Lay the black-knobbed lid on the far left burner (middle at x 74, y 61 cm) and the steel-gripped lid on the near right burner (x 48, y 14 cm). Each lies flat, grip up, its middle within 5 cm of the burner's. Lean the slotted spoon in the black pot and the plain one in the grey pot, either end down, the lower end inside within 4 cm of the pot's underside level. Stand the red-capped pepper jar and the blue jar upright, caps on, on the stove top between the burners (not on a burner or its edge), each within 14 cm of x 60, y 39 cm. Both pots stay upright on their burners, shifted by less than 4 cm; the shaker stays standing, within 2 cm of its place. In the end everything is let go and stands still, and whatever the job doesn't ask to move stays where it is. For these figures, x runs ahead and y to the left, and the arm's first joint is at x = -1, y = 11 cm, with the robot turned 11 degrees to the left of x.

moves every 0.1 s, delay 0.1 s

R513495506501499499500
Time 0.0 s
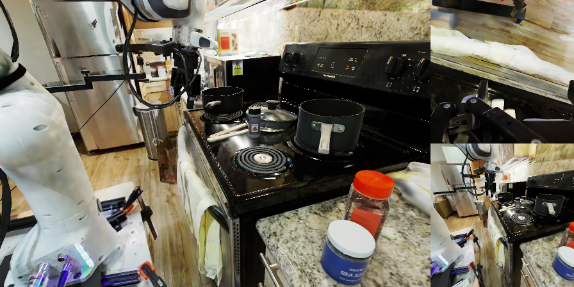C526 R471547413481598495444493583088e400448338

R526490512503499497500
R547488521505497494500
R559490525507496492500
R565493528509495489493
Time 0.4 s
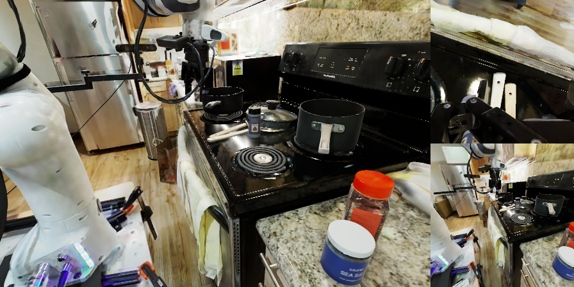C526 R488543421490599502441492580088e406447342

R566494527510494488493
R564494527511494487495
R565494529512494487500
R566497530512494487500
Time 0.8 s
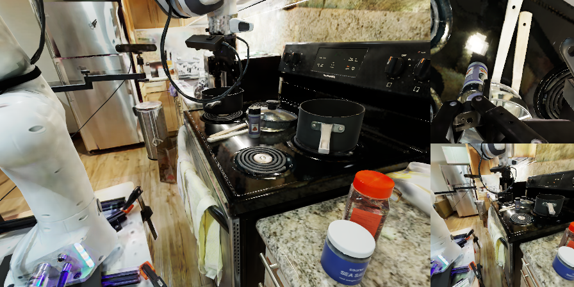C526 R515540432508598518433492573081e418448349

R565500530512494487500
R562505531511494489500
R560509531510495490500
R547512526506496493500
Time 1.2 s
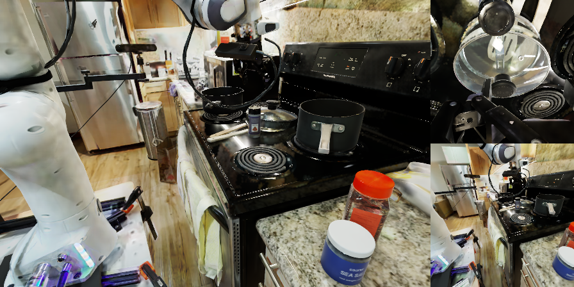C526 R541542445522592534426493566081e431451356

R534513521504497495500
R517511514503499498500
R510509510503499498500
R503506504
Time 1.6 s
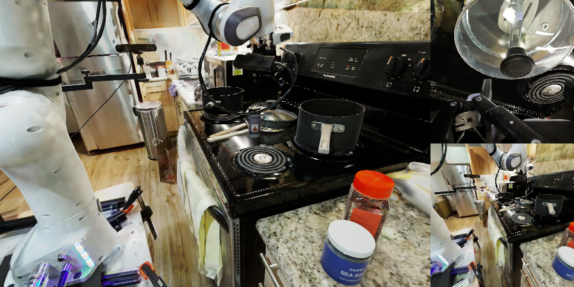C526 R551547451525589538424494564081e441455362

hold
hold
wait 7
R503511502
R505521503501501499500
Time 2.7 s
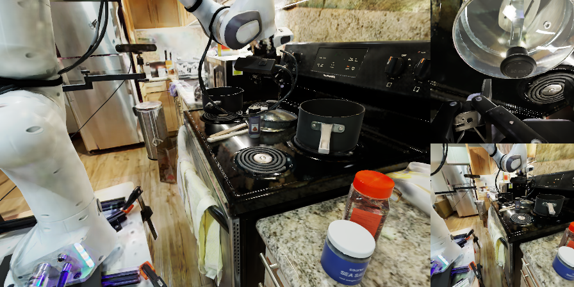C526 R551548451525589539423494564081e442456363

R508527507
R508525509
R507517509
R507512508
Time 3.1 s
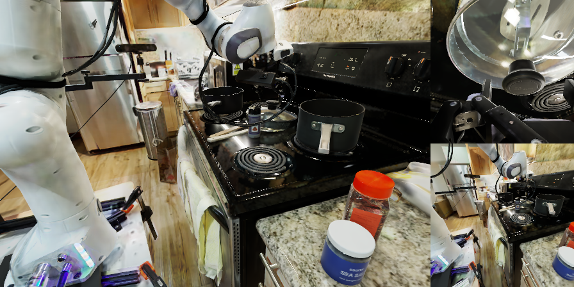C526 R553558454527588539424494564081e446458365

R505509506
R504507506
R503506504
R503505504
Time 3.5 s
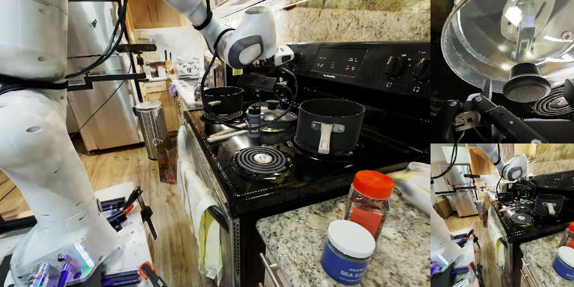C526 R554561455527588539424494564081e449460367

R502503503501500499460
R502501503501500499460
R502501501500500500460
R501501500500500500460
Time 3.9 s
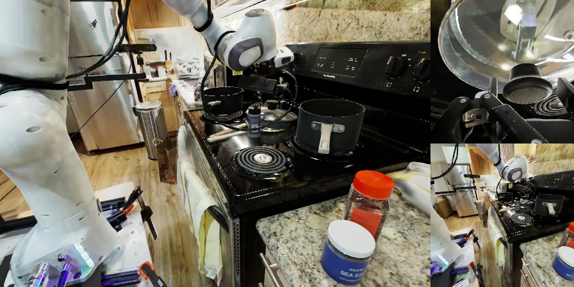C526 R555562456527588540424494564059e449461368

R502501501500500500460
R502501501500500500460
R502501501500500500460
R501501500500500500460
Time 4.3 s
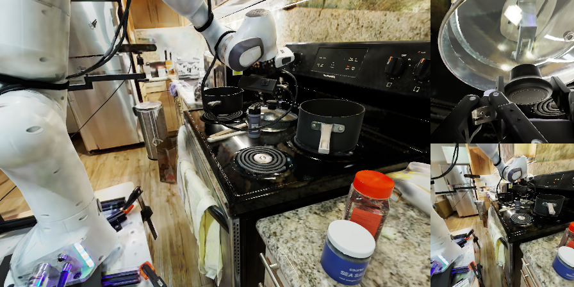C526 R555562456527588540424494564055e449461368

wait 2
R500490501
R501479502
R506460516
R510447530
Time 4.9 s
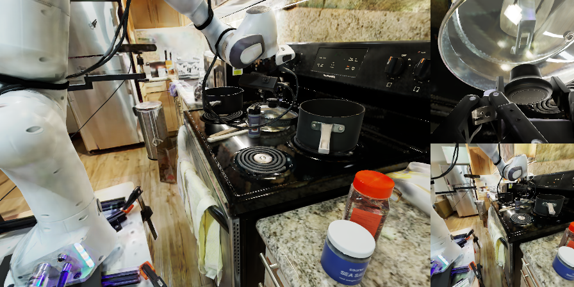C526 R556555458527588540423494564055e450462369

R514457550500500498490
R517473560
R519495568501501496490
R517502570501501496490
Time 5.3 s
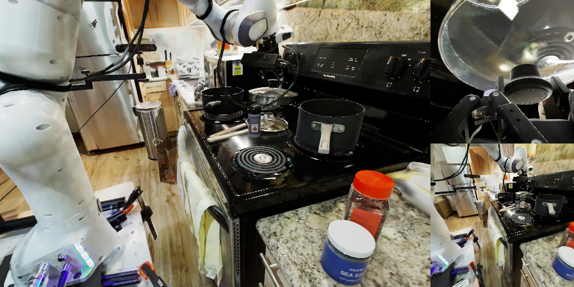C526 R561545481529587541423496564055e454469377

R511511567501501495490
R507518566501501496490
R501522552501501497490
R498522539500500497490
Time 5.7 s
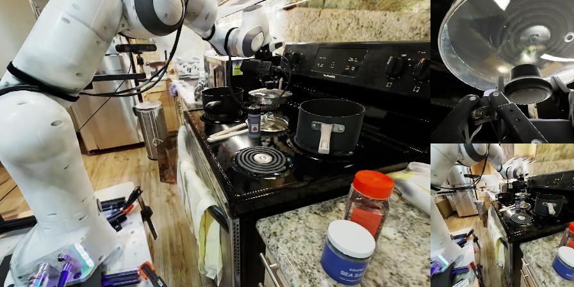C526 R563555507533584542423498564055e460486392

R497516520
R498512513
R500509505
R501506502
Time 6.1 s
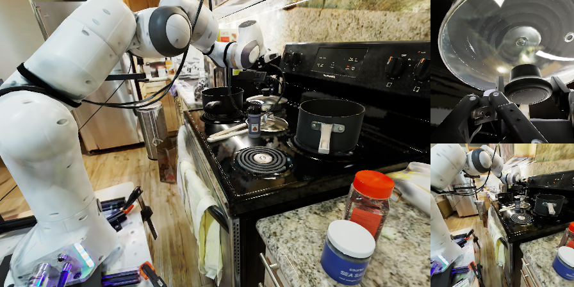C526 R562563513534585542423500564055e461495397

R501501502
R500502501
hold
hold
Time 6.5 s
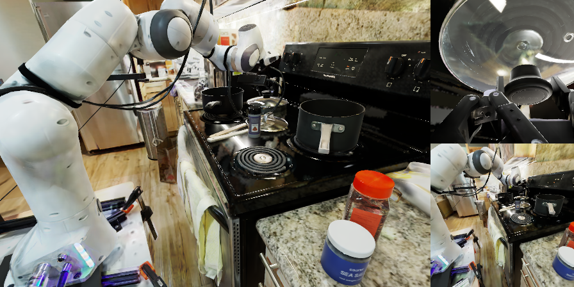C526 R562564513534584542423500564055e461496398

hold
hold
R499500500500501500522
R499500500500500500522
R496492496500500500522
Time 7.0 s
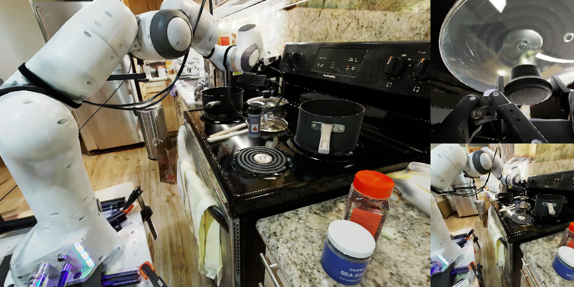C526 R562565513534584542423500564062e461494397

R494482492500500500514
R488472477498500502500
R485470465497500504500
R484473448494500507488
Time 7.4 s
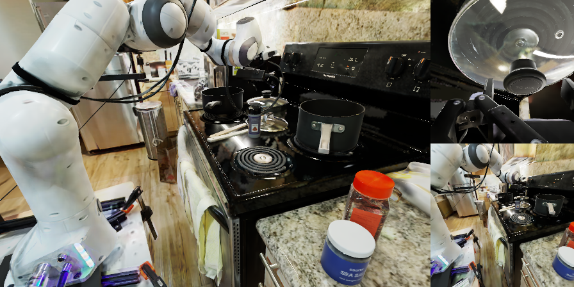C526 R559556506533586540424500564076e458485392

R484477440493500509488
R485482436491500511481
R486484436491500512489
R486489436491500512485
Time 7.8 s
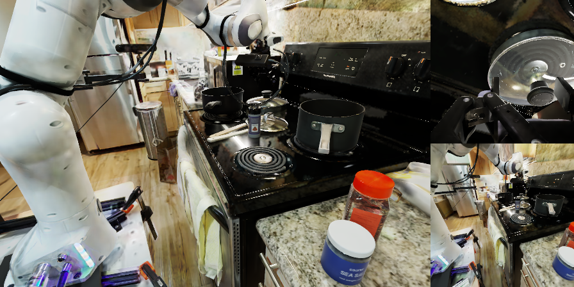C526 R554548480521594528424498566054e453470380

R488491436491500511494
R488499439492500510495
R489504442493500509500
R492513459496500506500
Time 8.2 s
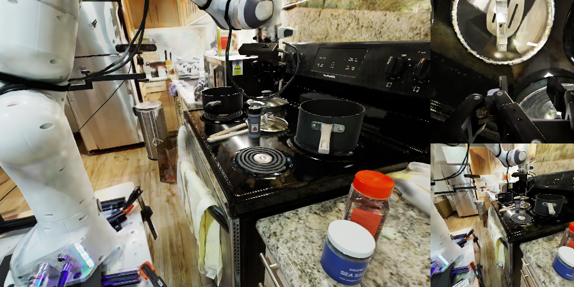C526 R550547454507599515426495567048e451463372

R494517473498500504500
R496517491499499502500
R498513496
R499505500
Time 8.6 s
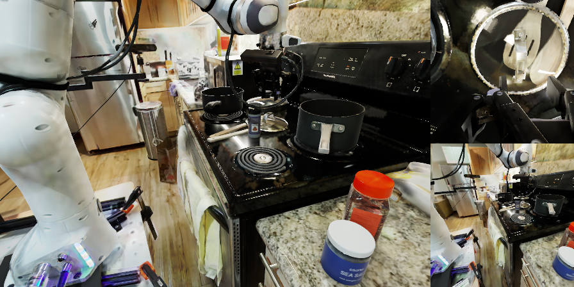C526 R549554446504599512426494567048e450462370

hold
R499498500
R499498500
R499498500
R498498500
